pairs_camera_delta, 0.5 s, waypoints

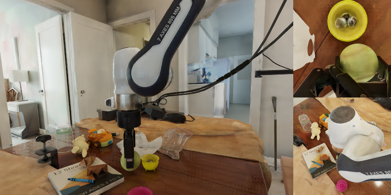R -52 202 508, 2 99 11, 7 11 -99, 63. Camera 297, -3 -99 -11

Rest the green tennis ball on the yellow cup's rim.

position x=+39 y=-53 z=+7 rotation rx=+0.0 ry=+0.2 rz=-0.5 grip=-41
